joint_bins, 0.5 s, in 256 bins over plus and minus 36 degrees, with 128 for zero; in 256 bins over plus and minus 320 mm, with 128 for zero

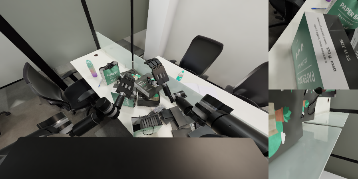R joints 153 -99 -147 12 32 -78 15, 758 -139 328, 28 96 -6, 93 -25 28, 102, tips -35 86 166, 27 196 216, 24 223 192, 24 241 160. L joints 45 95 145 82 31 -54 146, 582 65 273, 30 -64 -71, -86 -50 9, 122, tips -34 -91 164, 68 -223 214, 64 -250 188, 61 -267 155. Torso joints 15. Base. Camera 113 1 948, 59 0 -81, 0 -100 0

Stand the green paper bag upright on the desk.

128 128 128 128 128 128 128 223 128 128 128 128 128 128 128 128 128 128 128 128 131 126 133 120 135 138 115 255 128 128 128 128 128 128 128 128 128 128 128 128 128 128 128 128
